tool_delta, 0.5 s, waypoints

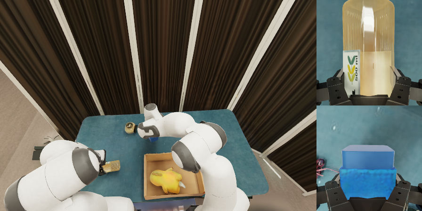R -55 1017 594, -1 100 0, -90 0 -43, 61. L -373 1044 353, 24 97 2, 17 -2 -98, 57. Camera 1107, -1 75 66, 100 1 0

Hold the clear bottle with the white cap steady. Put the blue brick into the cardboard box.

R504498504501501501460 L509502487503501498460
